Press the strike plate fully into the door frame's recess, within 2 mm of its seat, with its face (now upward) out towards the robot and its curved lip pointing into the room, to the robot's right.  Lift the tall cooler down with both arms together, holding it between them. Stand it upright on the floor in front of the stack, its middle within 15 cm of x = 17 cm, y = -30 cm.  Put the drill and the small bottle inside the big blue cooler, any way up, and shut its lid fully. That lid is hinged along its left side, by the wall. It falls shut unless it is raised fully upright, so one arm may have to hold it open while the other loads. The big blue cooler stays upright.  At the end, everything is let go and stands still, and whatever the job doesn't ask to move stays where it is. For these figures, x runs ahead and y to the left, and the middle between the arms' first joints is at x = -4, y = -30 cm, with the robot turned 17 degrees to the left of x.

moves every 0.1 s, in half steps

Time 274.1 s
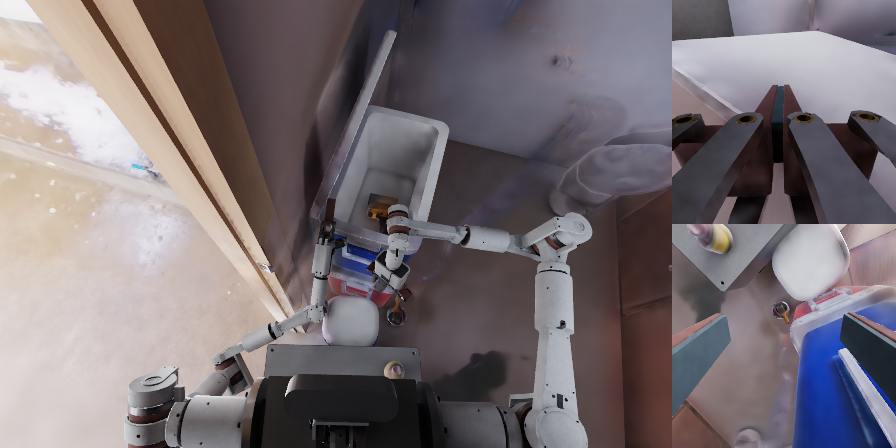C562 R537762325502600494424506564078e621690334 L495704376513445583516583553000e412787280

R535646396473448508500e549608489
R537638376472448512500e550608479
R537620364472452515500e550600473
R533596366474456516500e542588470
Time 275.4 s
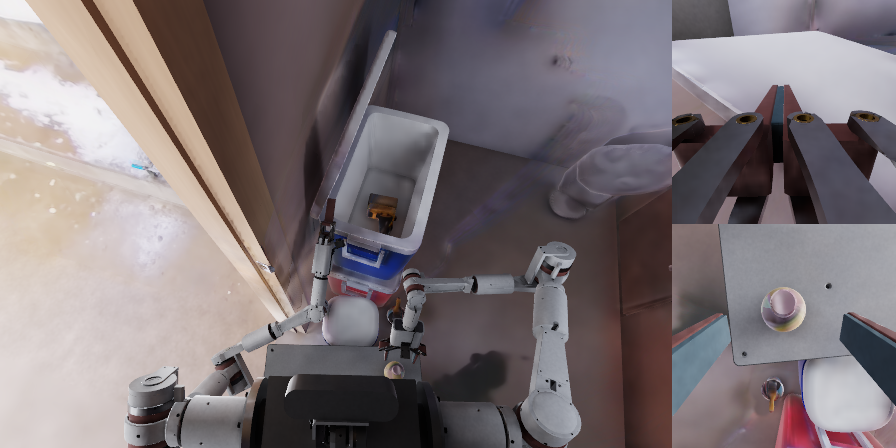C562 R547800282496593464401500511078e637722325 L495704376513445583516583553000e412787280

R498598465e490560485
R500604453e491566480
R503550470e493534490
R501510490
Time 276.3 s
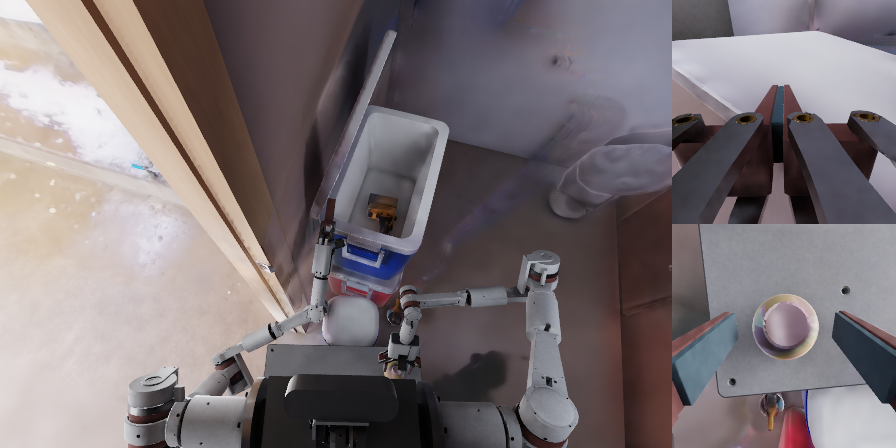C562 R547815275496593463401500511060e636731322 L495704376513445583516583553000e412787280

R500500500501500499460
R500500500500500500460
R501500501500500500466
R500500500500500500469
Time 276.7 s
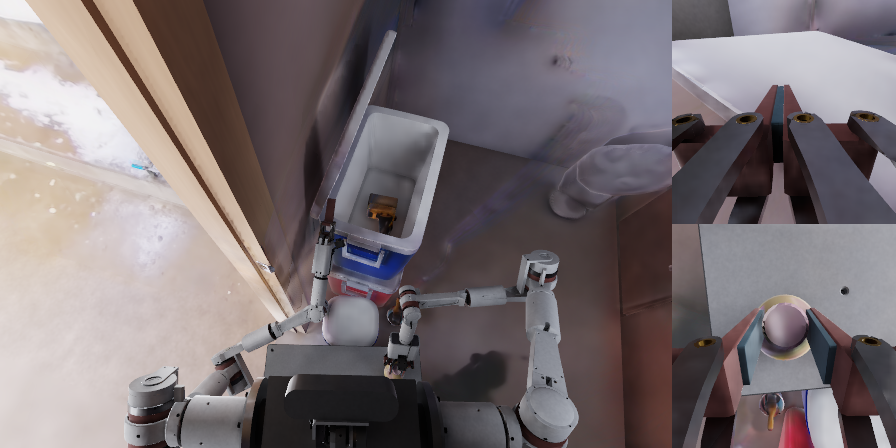C562 R547815275496593463401500511032e635731323 L495704376513445583516583553000e412787280

R500500500500500500469
R500500500500500500469
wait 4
R497496506500504500490e499498501
R492486526503512497490e500488506
R485468554507522496490e499474510
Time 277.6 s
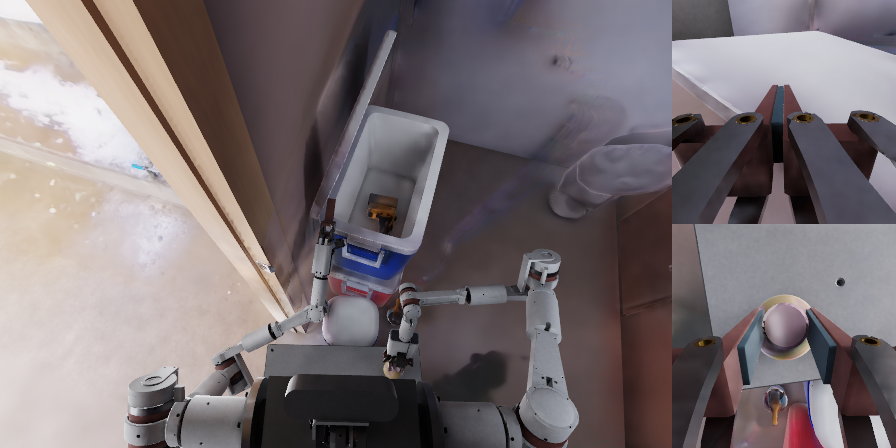C562 R546813279495594465402501517032e635729323 L495704376513445583516583553000e412787280

R474450577510532495490e500462514
R469432594510540495490e502450516
R467414609511548497490e505440515
R465396616514554500490e505432515
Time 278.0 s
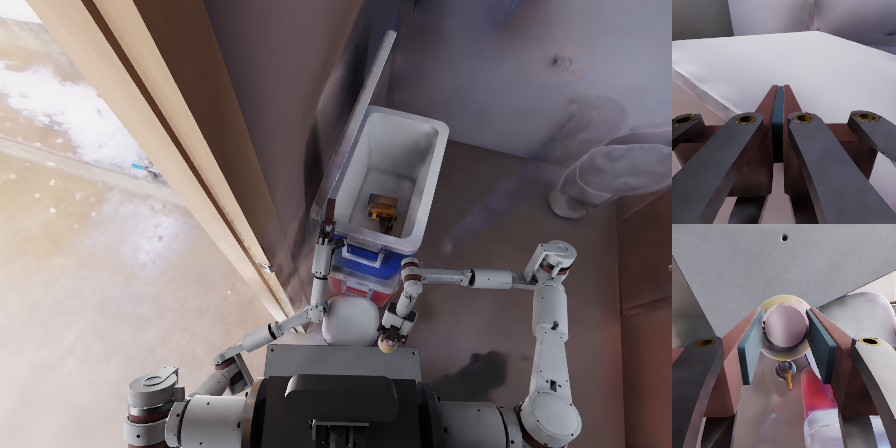C562 R539797300488596475413502549032e636718327 L495704376513445583516583553000e412787280

R464378614513556501490e505426515
R465362610511558502490e502422513
R468350601512558508490e504418507
R472340589510556510490e507418504
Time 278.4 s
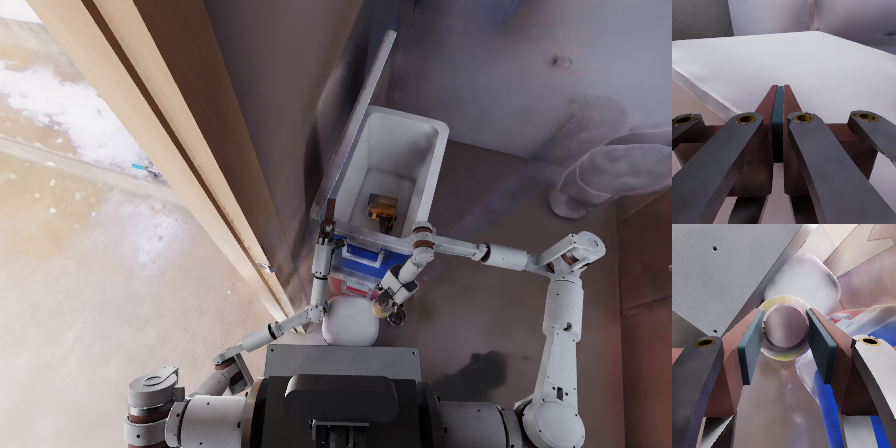C562 R533766322478597490444495582032e637702329 L495704376513445583516583553000e412787280

R477336574507554513490e503418500
R478338559508550515490e506422497
R484344543506546514490e503426494
R488356527503540514490e503432491
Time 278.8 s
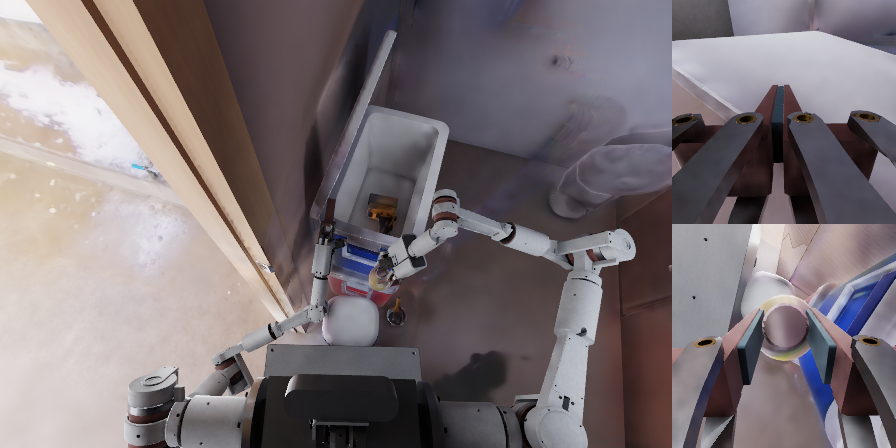C562 R529733333467594504479488597032e637686328 L495704376513445583516583553000e412787280

R492376517503532514490e504442490
R495398509502524513490e504454490
R497424503502518510490e503466491
R499456501502510507490e503482494
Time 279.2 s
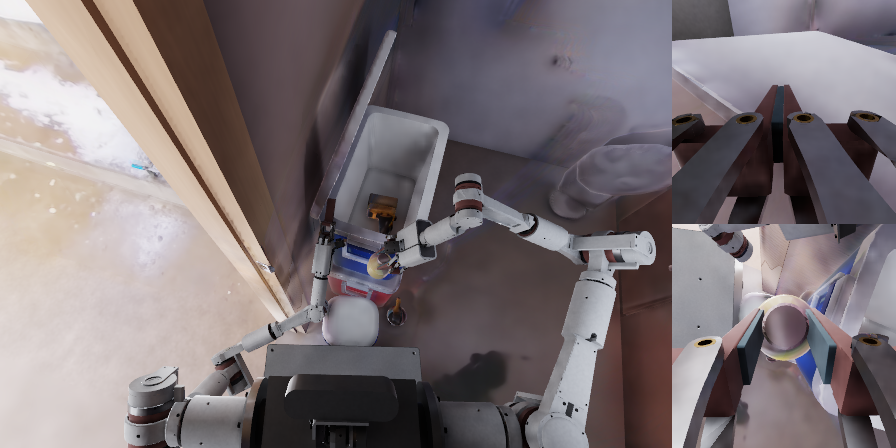C562 R528713335461591512498486599032e638677327 L495704376513445583516583553000e412787280

R500484500e501494499
hold
hold
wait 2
R496496513500506500490e492498503
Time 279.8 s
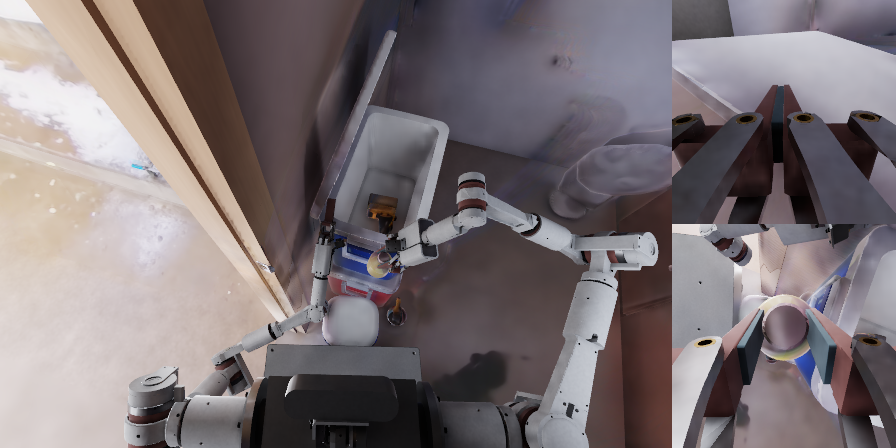C562 R528712335460591512499486599032e637677327 L495704376513445583516583553000e412787280

R487492546500520500490e479502511
R480486586499536504490e461506518
R477482615497552506490e448510523
R479482636495566506490e433510528
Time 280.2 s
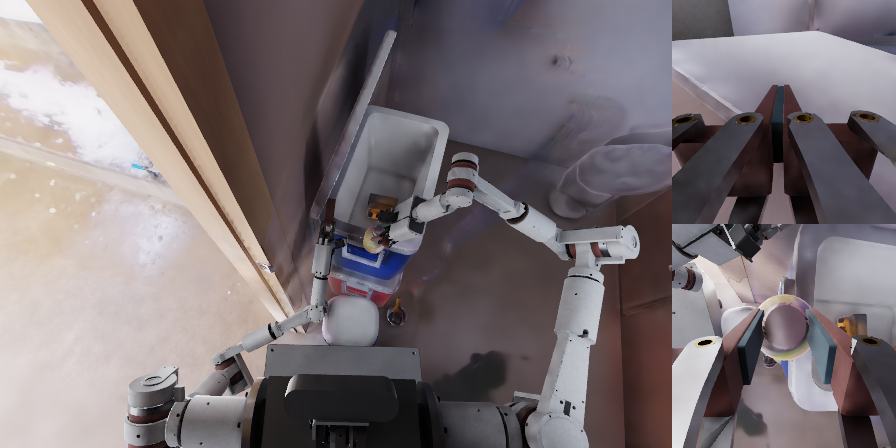C562 R525709356464590524533488594032e629678330 L495704376513445583516583553000e412787280

R482486645493576507490e423514529
R489496640490580507490e417516527
R498510627487580507490e416518522
R506520610487578505490e420518518
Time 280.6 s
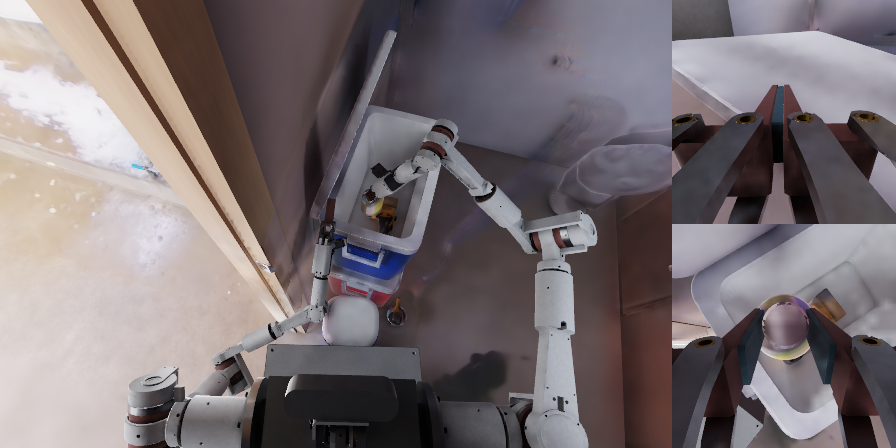C562 R525709386480591536583496556032e613681335 L495704376513445583516583553000e412787280

R513526586489570503490e427516514
R513528562490558502490e439516509
R510526539492544500490e453512506
R505516521497526500490e470506502
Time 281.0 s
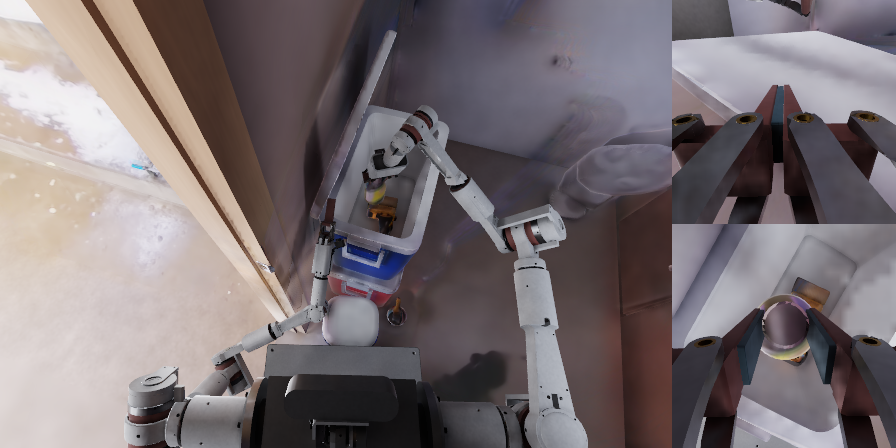C562 R528715398494593536598499519032e601684337 L495704376513445583516583553000e412787280

R500506506500508500490e492502500
hold
hold
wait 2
R499534513e501520501
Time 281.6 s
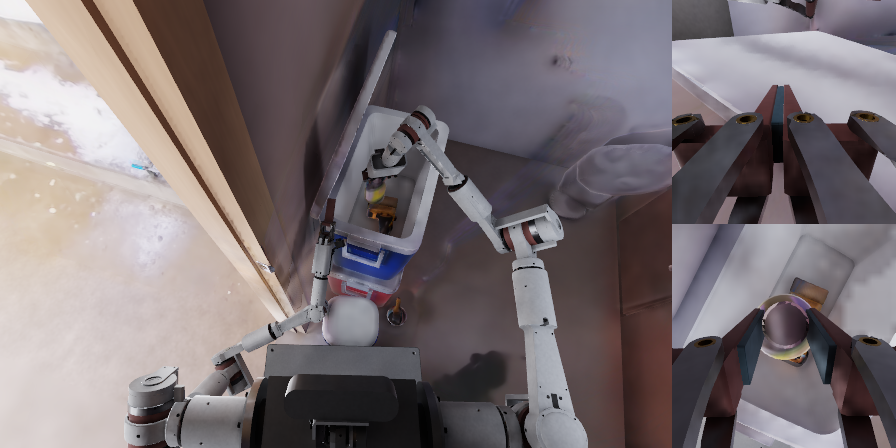C562 R528716400494593536599500517032e600687337 L495704376513445583516583553000e412787280

R494622541499504501490e506570505
R489726558e509628503
R489798544e511666491
R489814509e512672476
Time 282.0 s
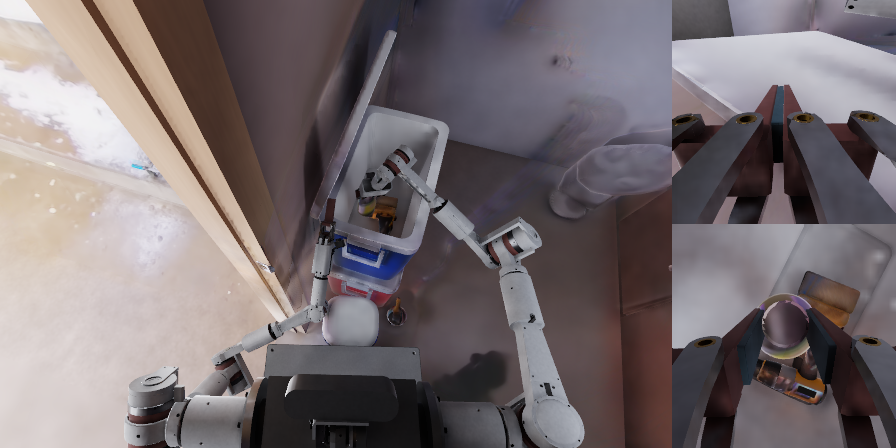C562 R525765410494593537599500515032e602710337 L495704376513445583516583553000e412787280

R491772478497496497490e509646467
R492674473e506592473
R498568484e501534487
R500512494
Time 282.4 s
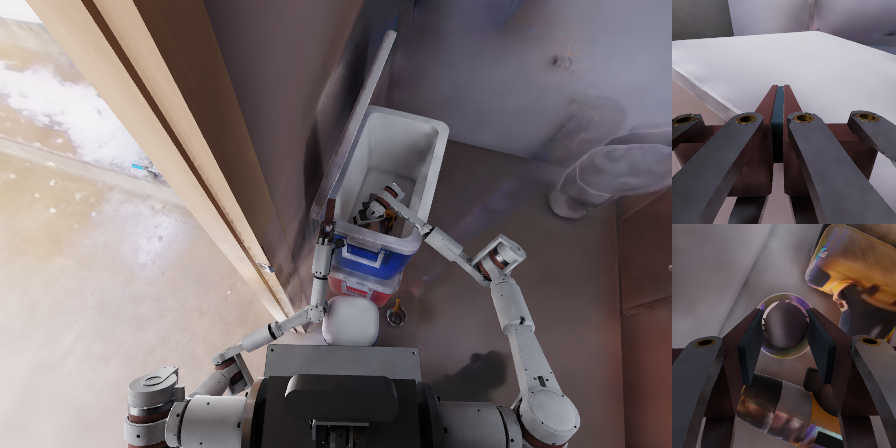C562 R524795406494593536599499517032e603728332 L495704376513445583516583553000e412787280

R500500500
hold
hold
R500500500500500500519
R500500500500500500519
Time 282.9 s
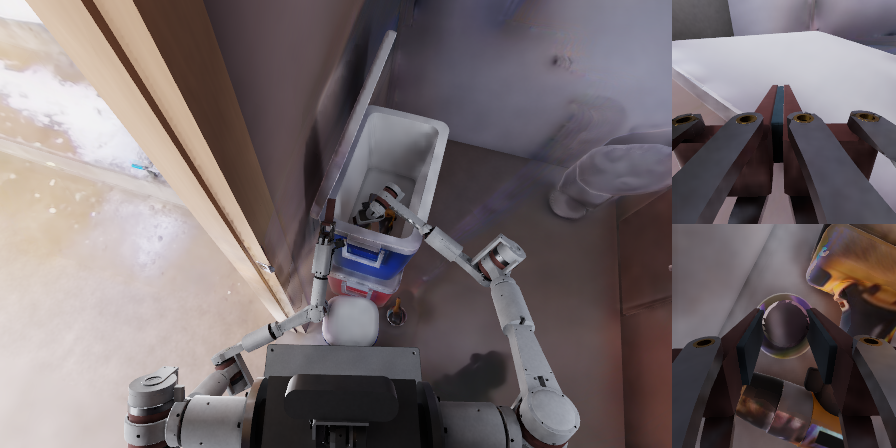C562 R524795406494593536599500517039e603728332 L495704376513445583516583553000e412787280

R500500500500500500517
R500500500500500500505
hold
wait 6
R503470503e500484506
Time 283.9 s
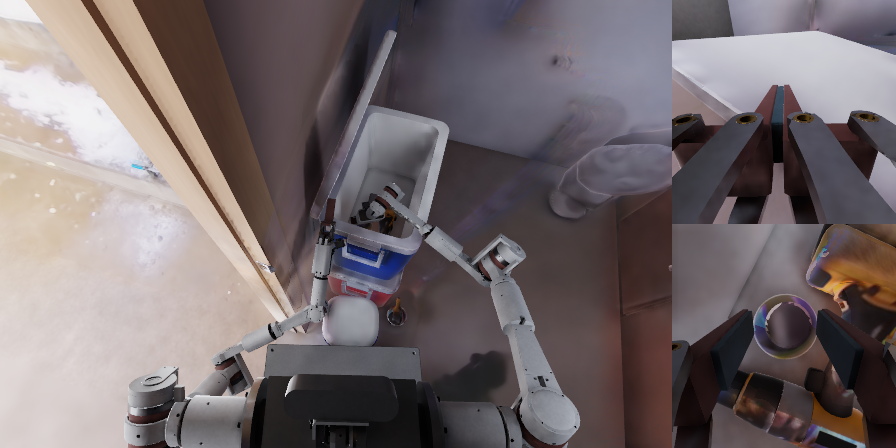C562 R524794407494593536599499517049e603726333 L495704376513445583516583553000e412787280

R506388508500502500500e499442518
R507296507e495394528
R508238491501502501500e495362526
R512228470e495352517
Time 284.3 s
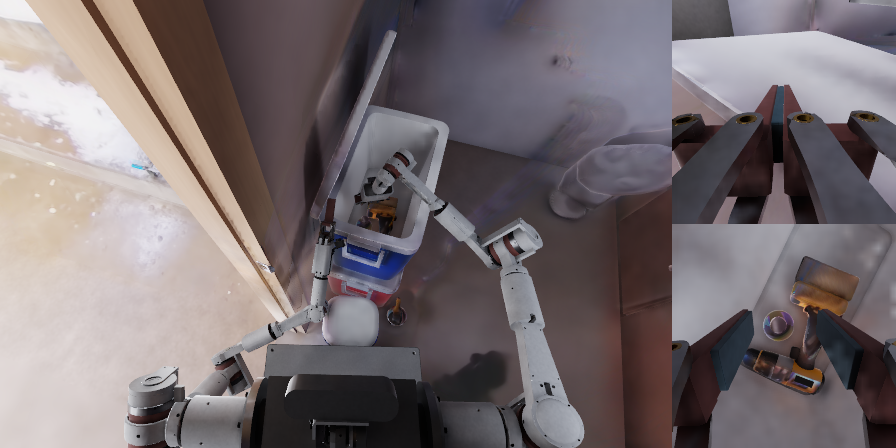C562 R527751405495594535599499515049e602706337 L495704376513445583516583553000e412787280

R513268457503496500500e497372506
R509352467504496501500e500418500
R502442489e501468499
R499490499
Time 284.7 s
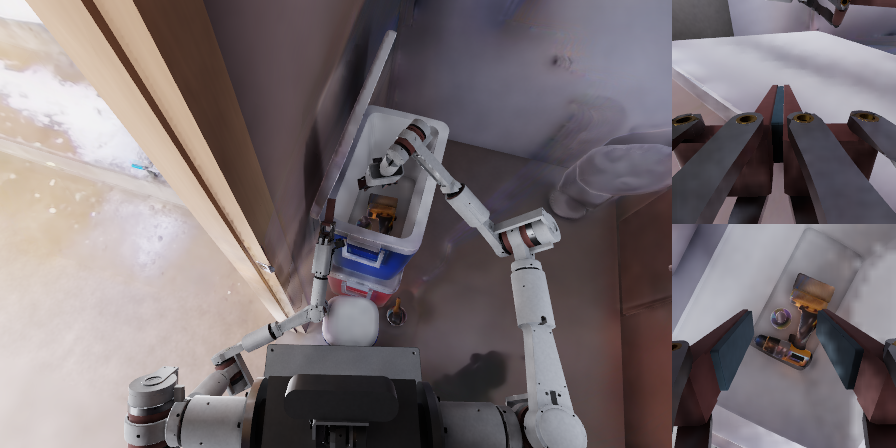C562 R528724399494593536598500517049e603690338 L495704376513445583516583553000e412787280

hold
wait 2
R519498504e514500500
R568494512499500501500e554504496
R631490519e600508487
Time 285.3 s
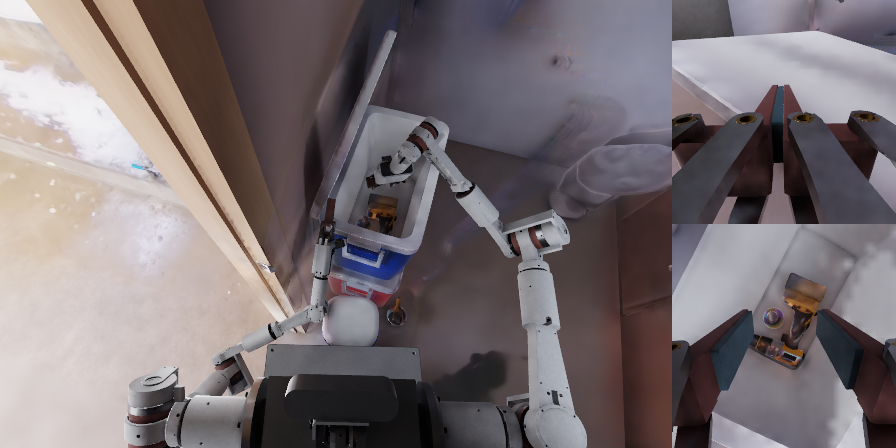C562 R538723400493593536598500518049e611691336 L495704376513445583516583553000e412787280

R682486517497502503500e638510473
R717482509e661508454
R730480494e666506434
R719480475e656506422
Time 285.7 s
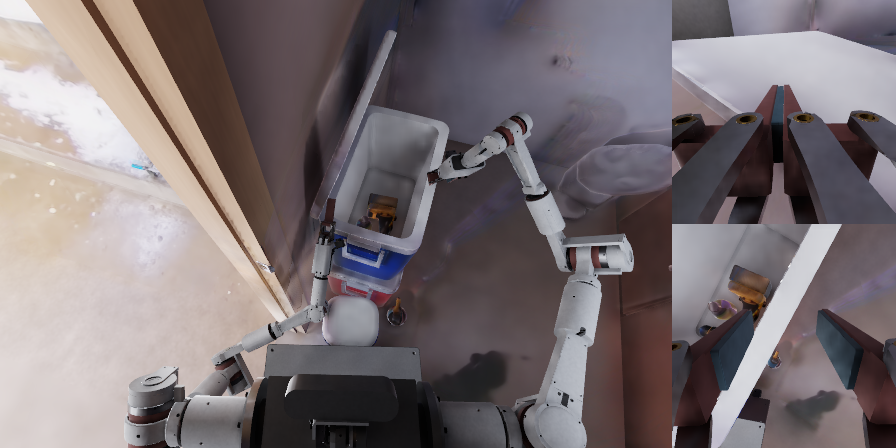C562 R582719400492593535598502518049e642693326 L495704376513445583516583553000e412787280

R697482463503502497500e635504418
R647486463e600502429
R593490475e559500451
R536496490e523500481
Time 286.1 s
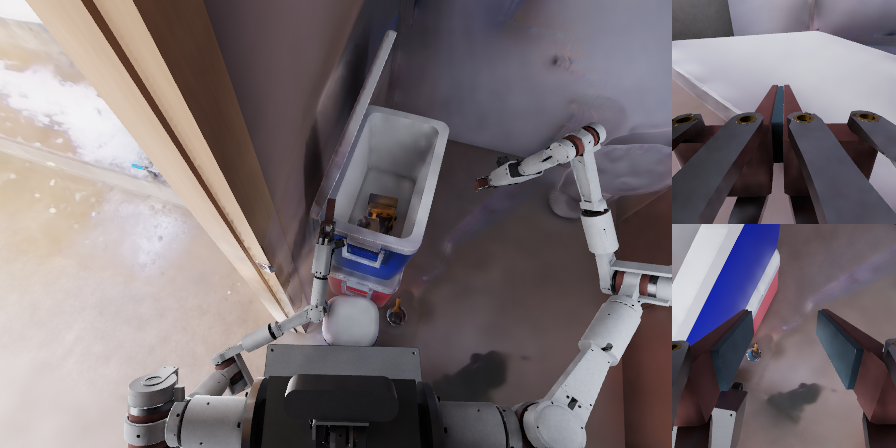C562 R609717393494593536599500517049e661693314 L495704376513445583516583553000e412787280

R507500498
hold
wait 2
L511502497499502501500
L522504491496504504500
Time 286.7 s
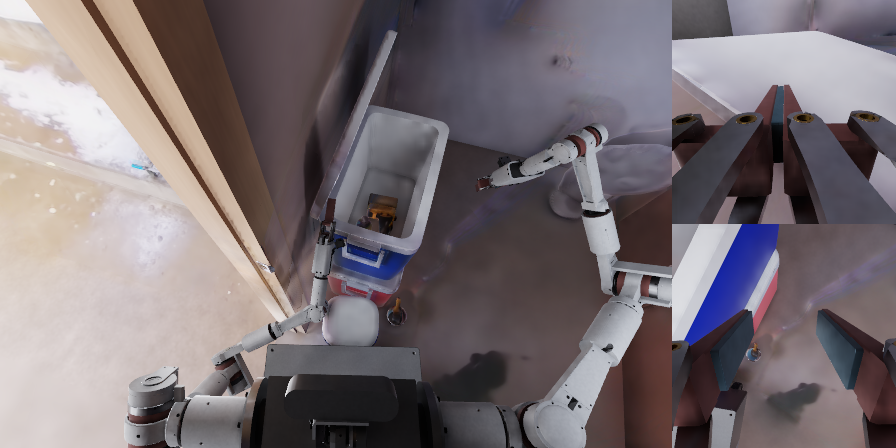C562 R609717393494593536599500517049e661693313 L496705376514446583516584552000e412787280

L527504489496506504500
L525504491496508504500
L528504491496508504500
L528504491496506504500
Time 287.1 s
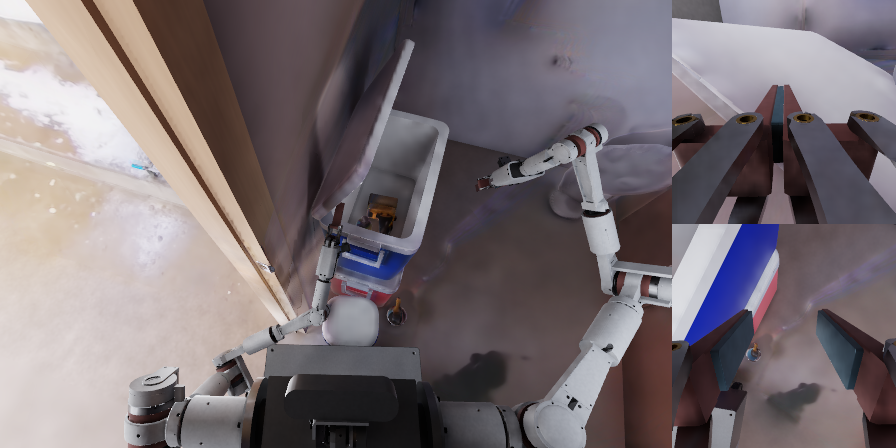C562 R609717393494593536599500517049e661693313 L502706374521450584515586548000e413787278

L525504491496506504500
L521504492496506504500
L521504492496504504500
L522506491496506504500
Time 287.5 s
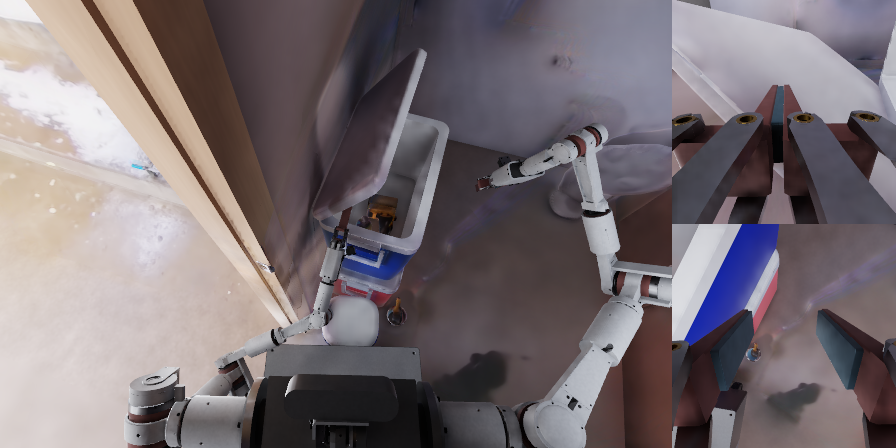C562 R609717393494593536599500517049e661693313 L507708372526454585514589544000e414787277

L525506491495508506500e497498506
L525506491495508506500e500498506
L527506489496508504500
L524506489496506504500
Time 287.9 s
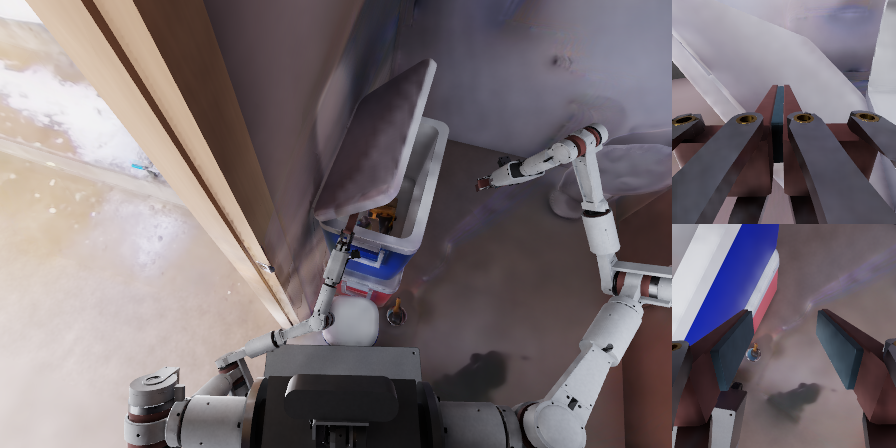C562 R609717393494593536599500517049e661693313 L513710370533459585513591539000e415787277

L520506491496504504500
L521506492493506504500
L525508491492508506500e502496507
L524510489492508506500e498496511
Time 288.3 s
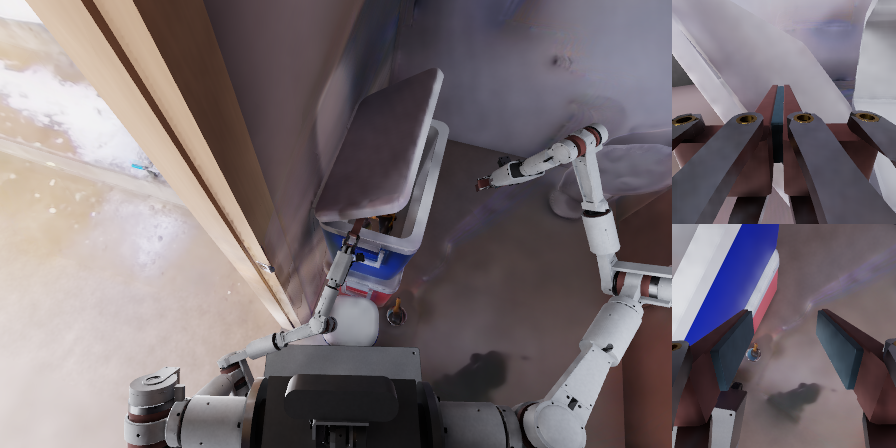C562 R609717393494593536599500517049e661693313 L517713369538466586511594533000e416787277

L524510489493508504500
L524510489493508504500
L517506494493506504500
L517506494494506503500
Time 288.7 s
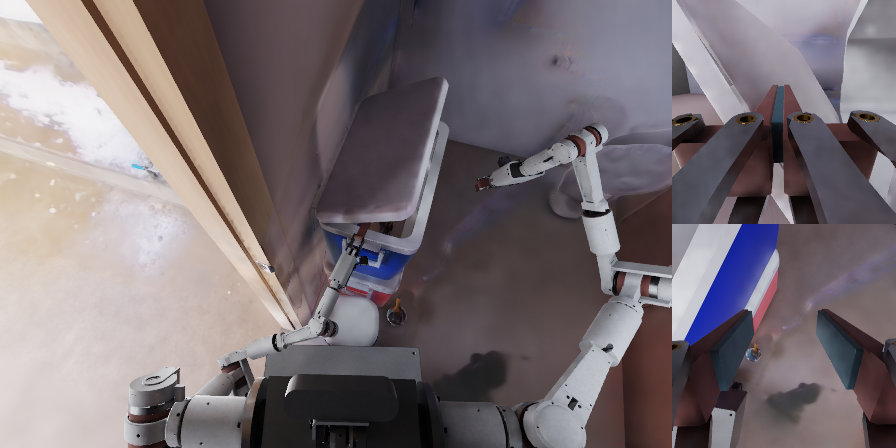C562 R609717393494593536599500517049e661693313 L522715367544472586509596527000e417787278

L522508491493508504500
L524512489493508504500
L522510488495506506500e498492520
L524510489495508506500e499490524
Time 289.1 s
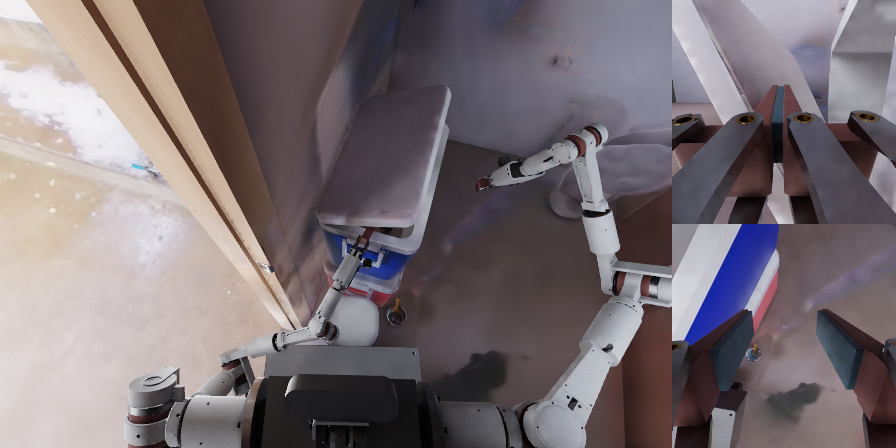C562 R609717393494593536599500517049e661693313 L526718366549479585507598520000e417786280

L522506491494508503500
L518510490496506504500
L521512487497506503500
L522512488499506501500
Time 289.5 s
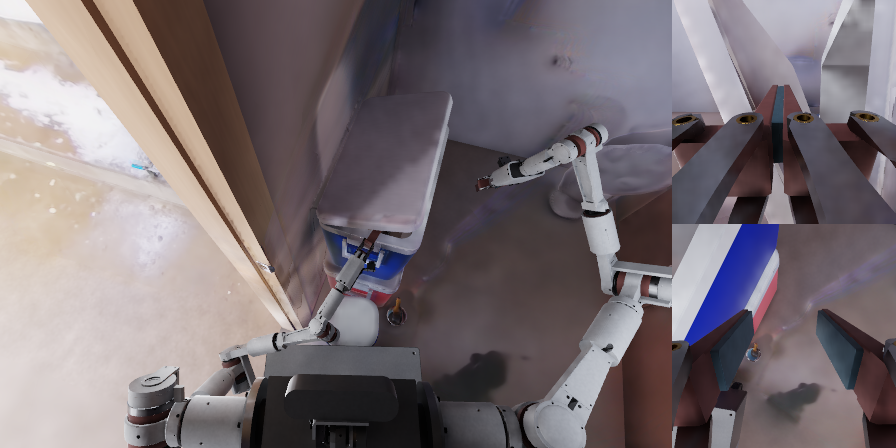C562 R609717393494593536599500517049e661693313 L530721364553483583505599516000e417785282

L521514489499506501500e493496510
L521514489500506503500e490494513
L522514488500508503500
L522516488497508503500
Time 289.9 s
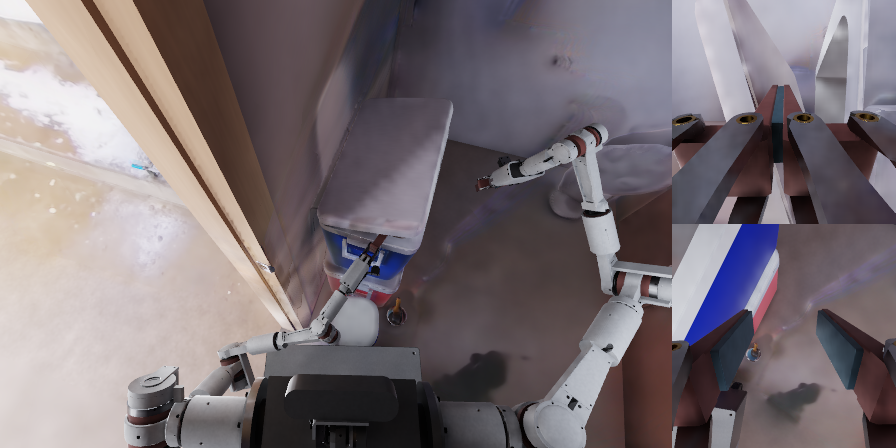C562 R609717393494593536599500517049e661693313 L535725362558485580505599515000e416785283

L517510491
L514512488499504501500
L515516487499506501500
L515518487499506501500
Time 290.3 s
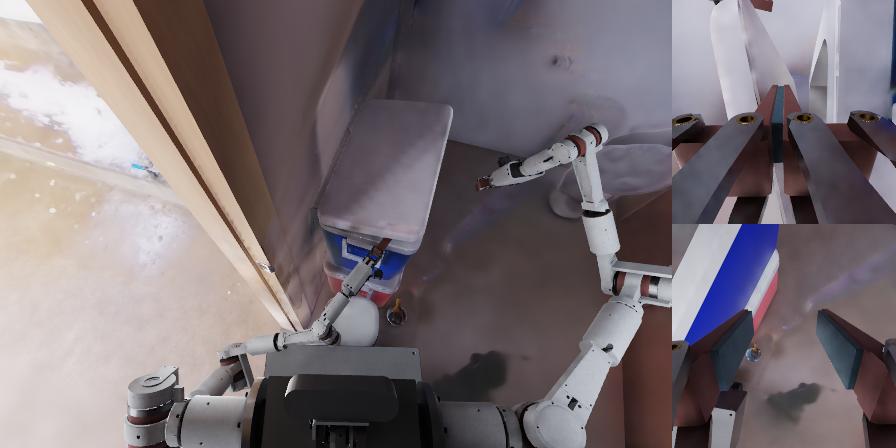C562 R609717393494593536599500517049e661693313 L538728360561487578504599513000e416785283

L515520487497504503500
L512516490
L507516487497502500500
L502520486496502502500e491502497
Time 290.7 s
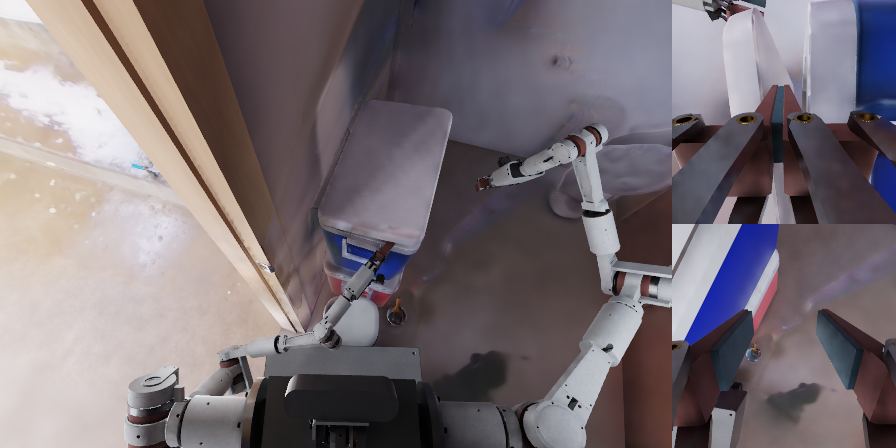C562 R609717393494593536599500517049e661693313 L540733357562490578503599510000e416786282

L501514490e492500503
L498508484499502501500
L495510476497502500500
L498506484
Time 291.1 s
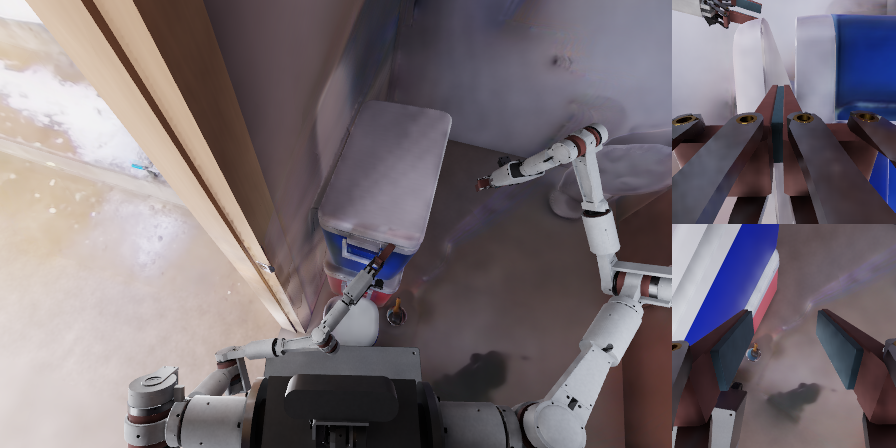C562 R609717393494593536599500517049e661693313 L539734354563492577503600509000e414786281

L495502485
L494500478
L497500480
L495498485
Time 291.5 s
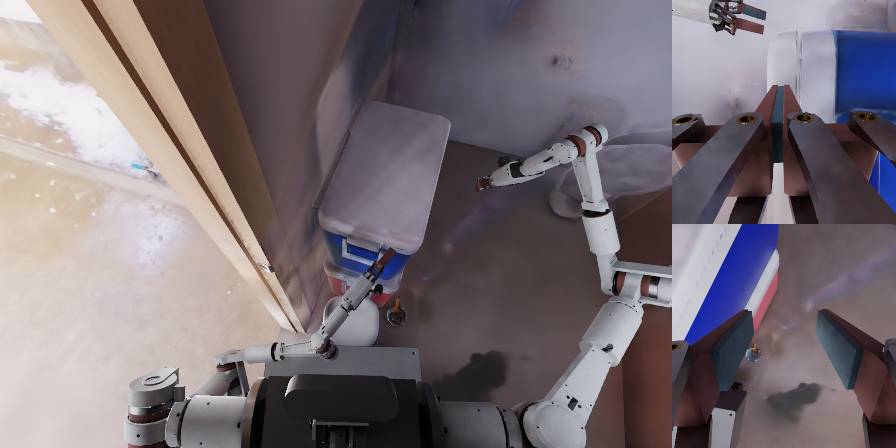C562 R609717393494593536599500517049e661693313 L539733350563491577503600509000e414787279

L495492485503500500500
L495492485
L497494486
L495494487503500500500
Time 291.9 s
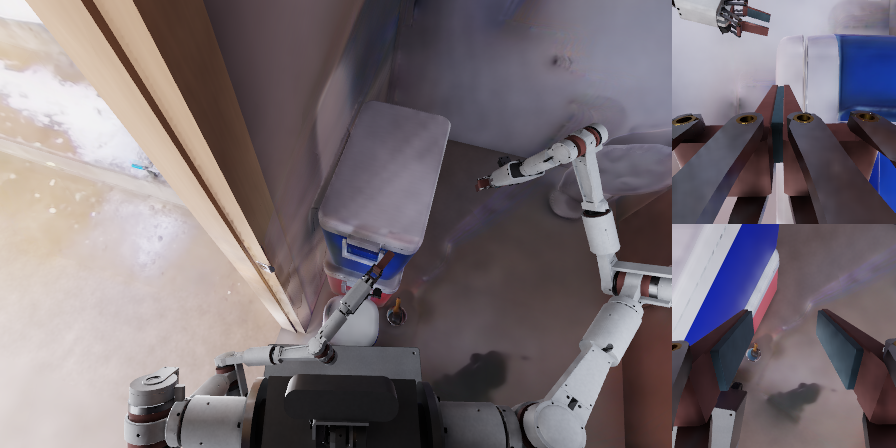C562 R609717393494593536599500517049e661693313 L537732347563490577503599511000e413787277

L497494489e501506482
L498496490e504506481
L498496490
L498496490501500499500
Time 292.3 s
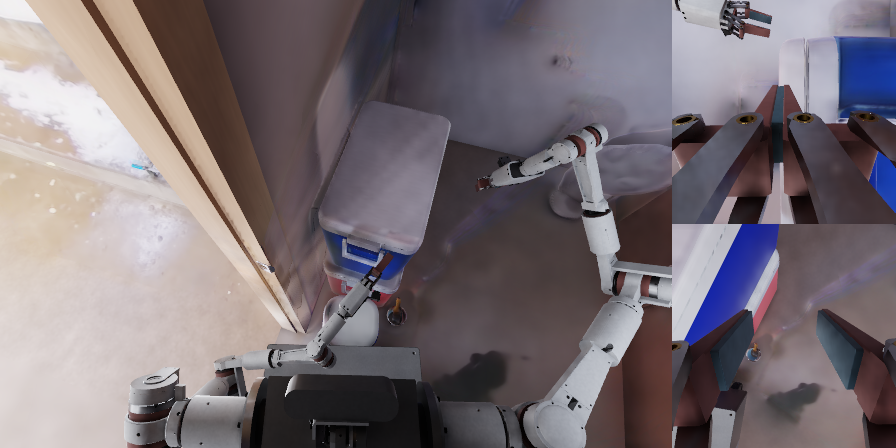C562 R609717393494593536599500517049e661693313 L536731345563489577503599512000e413788275

L497496492
L497498494
L498496493
L500496494503500500500
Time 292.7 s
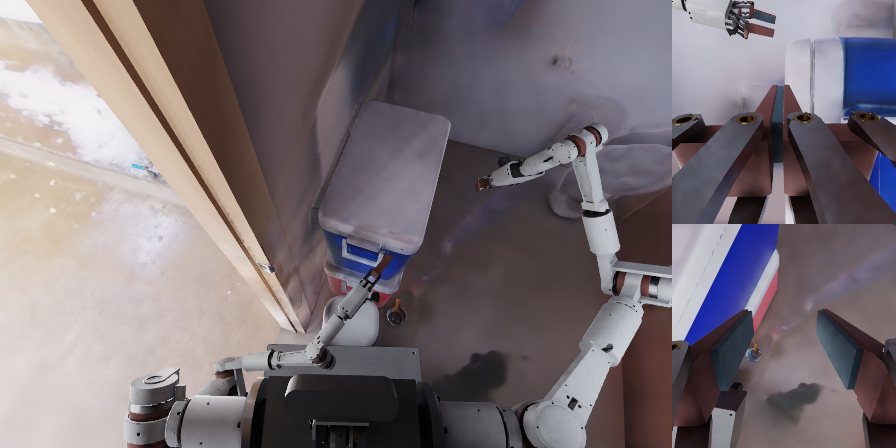C562 R609717393494593536599500517049e661693313 L536730344563488577504599513000e413789274

L500498494
L500500494
L500498494
L498498496e504504484
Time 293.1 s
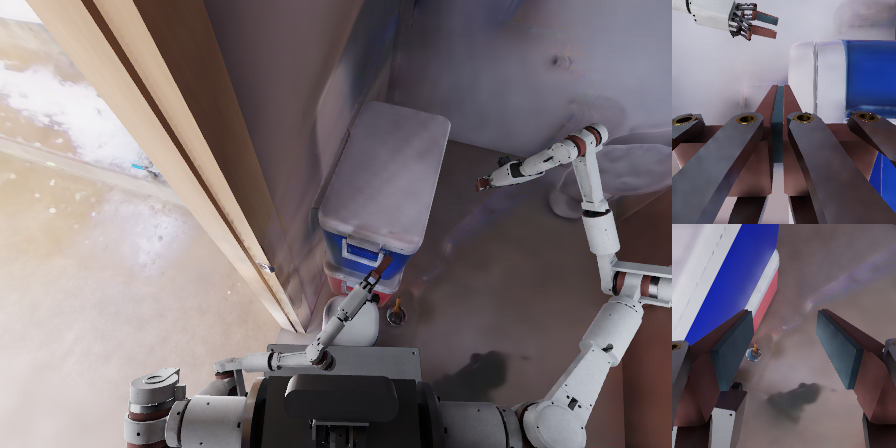C562 R609717393494593536599500517049e661693313 L536730343563487577504599513000e413789273

L498498496e504506484
L498498496
L500498494
L500498494
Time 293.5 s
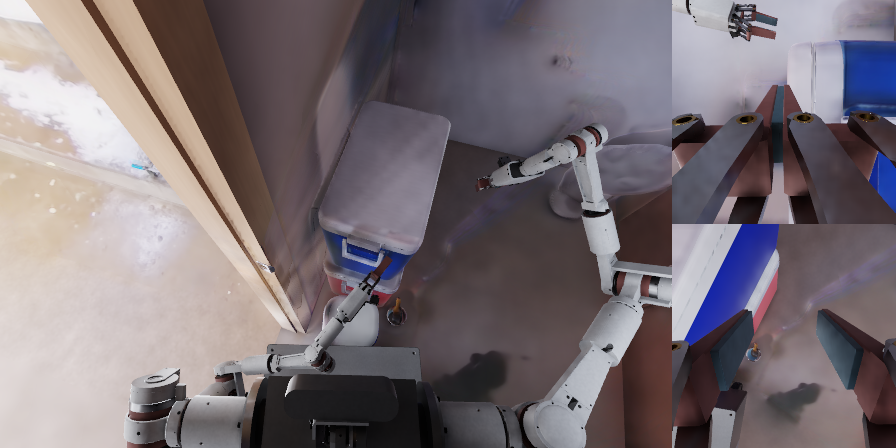C562 R609717393494593536599500517049e661693313 L535730342563488577504599513000e413789271

L498498496503500500500
L498496496
L500498497
hold
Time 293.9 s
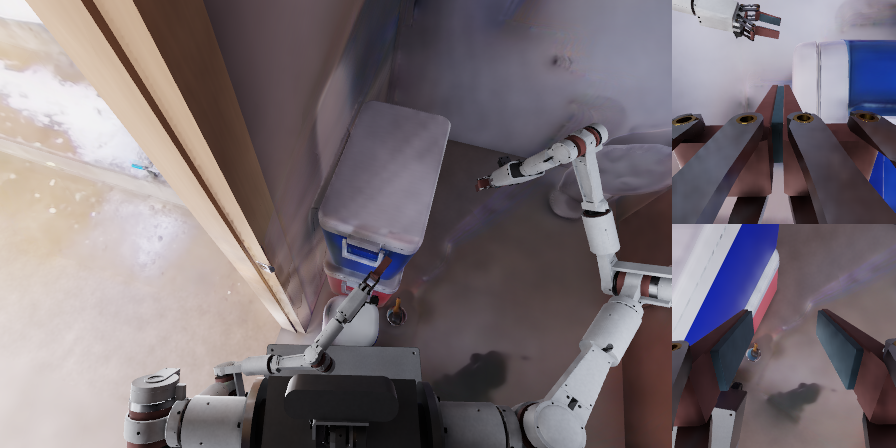C562 R609717393494593536599500517049e661693313 L535728342563486577504599514000e413790271

Le504504487
Le504504487
hold
hold
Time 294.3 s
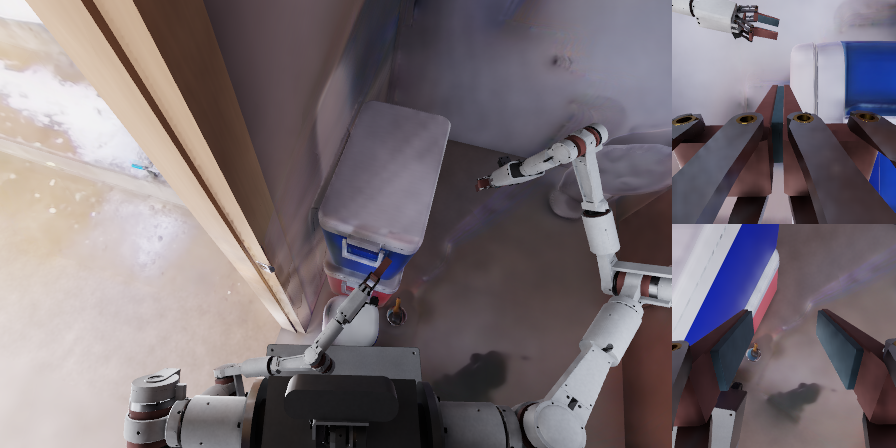C562 R609717393494593536599500517049e661693313 L535729341563487577503599514000e413790269

hold
L500500497500502497500e500502492
L500498494497504494500e495506482
L496498493495508490500e491508472
L493494487495512485500e482510461
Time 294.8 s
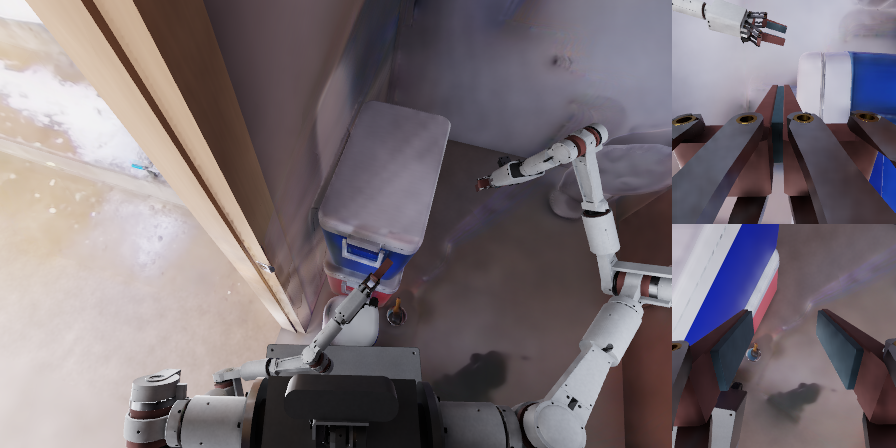C562 R609717393494593536599500517049e661693313 L535727339566484573510599512000e412791265

L488494483492516482500e479512450
L482490481491518478500e475512438
L472488480492518476500e474510431
L468486473494520475500e469508427
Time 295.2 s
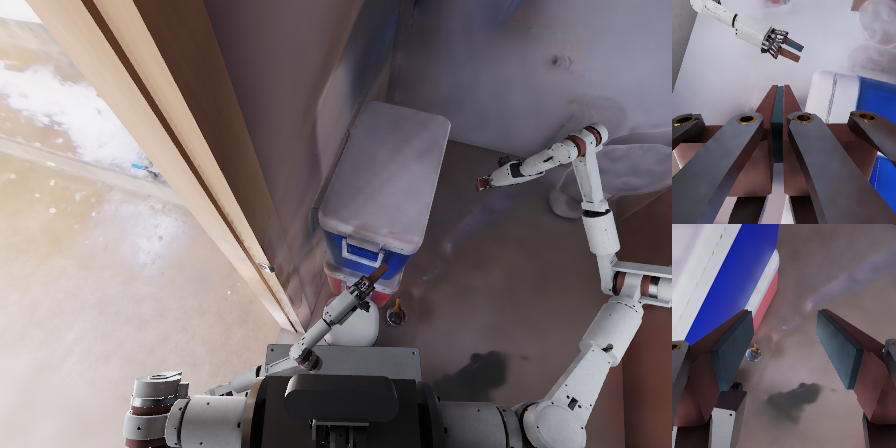C562 R609717393494593536599500517049e661693313 L532724334573475564529596504000e407793252

L461486469492520473500e468504423
L454486465492520473500e469500419
L449484461494520475500e468496420
L445484459496518477500e469494422
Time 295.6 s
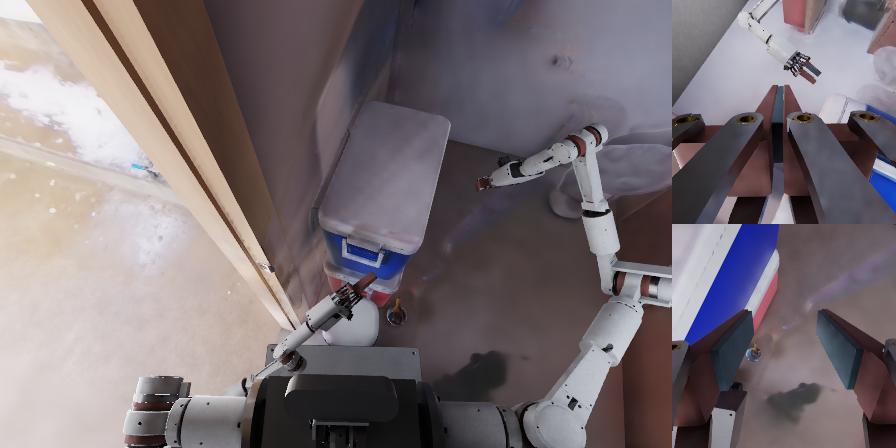C562 R609717393494593536599500517049e661693313 L522720326576463554547588494000e401793236

L445484459498516479500e472490427
L449488461498516482500e475488436
L455488460498516484500e480488443
L461492469501510490500e482488452
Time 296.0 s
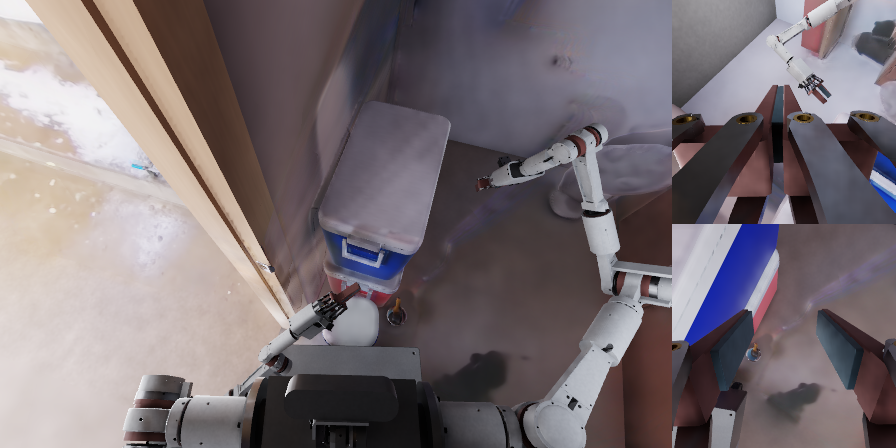C562 R609717393494593536599500517049e661693313 L512716317576453545557581487000e396791224

L471496475500508492500e486490465
L483498484500504494500e491494480
L494500495e495498490
hold
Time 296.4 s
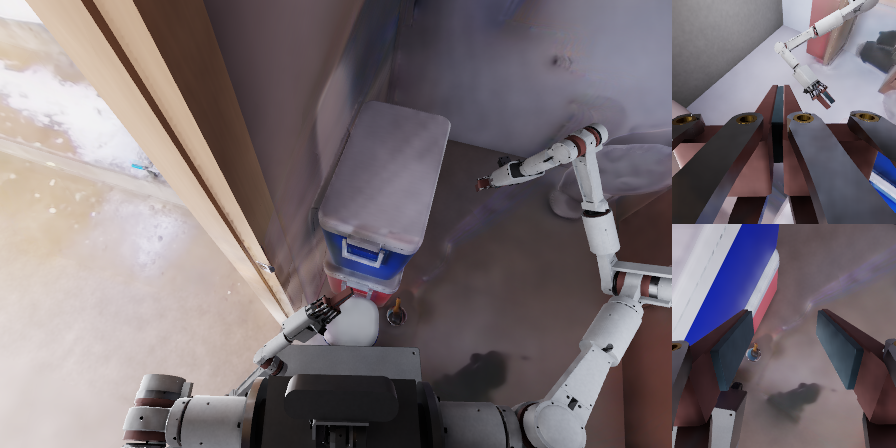C562 R609717393494593536599500517049e661693313 L509716315575451543560579486000e394790219

hold
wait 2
L493496499497502497500e497498497
L473488497491508486500e502494477
L445478495484512471500e511488450
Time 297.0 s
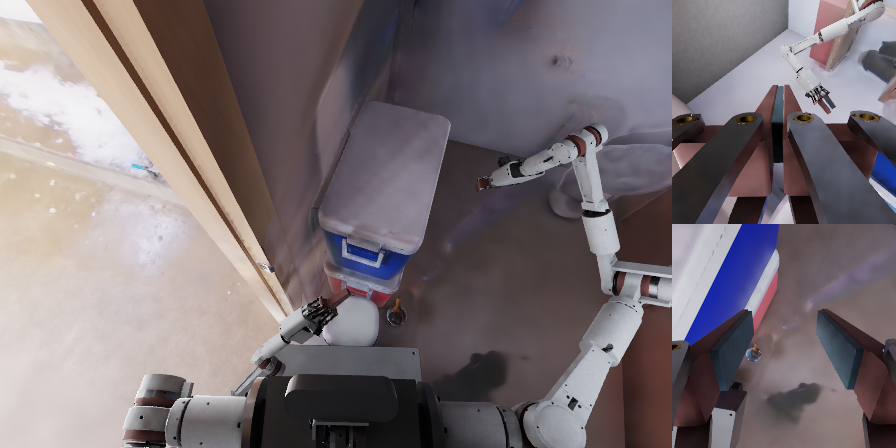C562 R609717393494593536599500517049e661693313 L505714314574447542565573479000e394789216

L416472495479514461500e518480429
L391472496476516453500e521472416
L365474494476514447500e525464406
L350478485480512448500e525456403
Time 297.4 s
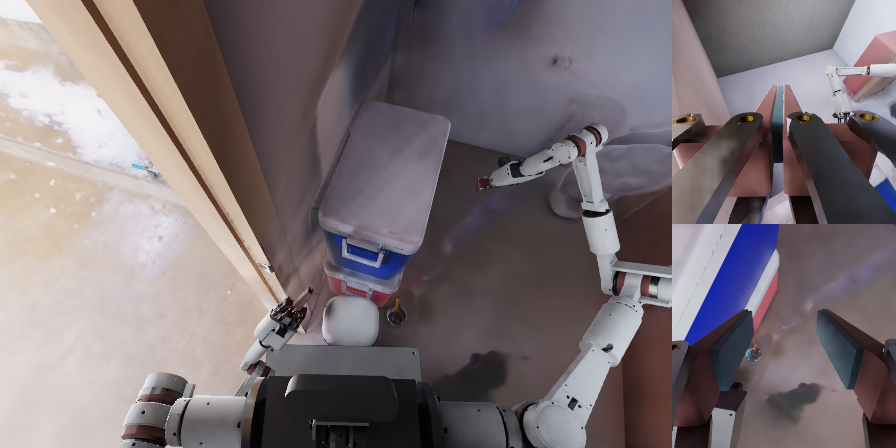C562 R609717393494593536599500517049e661693313 L479707312555430545582539459000e399783198

L342486481484510450500e527452407
L348490472490506452500e527452419
L366498470493502461500e522452430
L397502472496500472500e517462447
